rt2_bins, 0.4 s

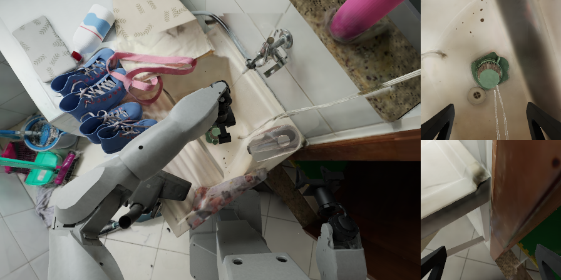R 360 -254 273, 78 -3 -62, -2 -100 2, 89. L 539 81 215, -29 -4 -96, -17 99 1, 72. Camera 410 147 933, 11 -5 -99, -3 -100 4

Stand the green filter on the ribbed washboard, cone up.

0 128 128 128 128 128 128 2 130 126 93 129 128 128 50
